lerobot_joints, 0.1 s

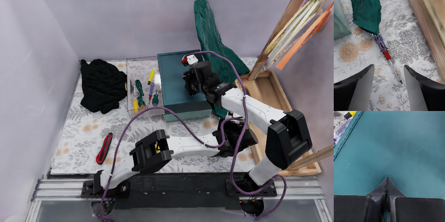R joints 32 95 73 -9 0 0, 412 -52 183, 73 44 -52, 53 -85 2, 0. L joints -77 138 113 -24 -47 -44, 237 -235 74, 82 -27 -50, -28 -96 6, 46. Camera -129 21 853, 52 2 -85, -1 -100 -3
{"right_j1.pos": 31.7, "right_j2.pos": 95.3, "right_j3.pos": 72.7, "right_j4.pos": -8.9, "right_j5.pos": 0.4, "right_j6.pos": -0.3, "right_grip.pos": 0, "left_j1.pos": -77.3, "left_j2.pos": 137.6, "left_j3.pos": 112.7, "left_j4.pos": -23.8, "left_j5.pos": -47.4, "left_j6.pos": -43.9, "left_grip.pos": 55}

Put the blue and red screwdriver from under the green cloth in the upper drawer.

{"right_j1.pos": 31.8, "right_j2.pos": 96.5, "right_j3.pos": 72.0, "right_j4.pos": -12.9, "right_j5.pos": -0.2, "right_j6.pos": 0.0, "right_grip.pos": 0, "left_j1.pos": -76.9, "left_j2.pos": 141.4, "left_j3.pos": 117.1, "left_j4.pos": -25.5, "left_j5.pos": -49.4, "left_j6.pos": -42.6, "left_grip.pos": 54}
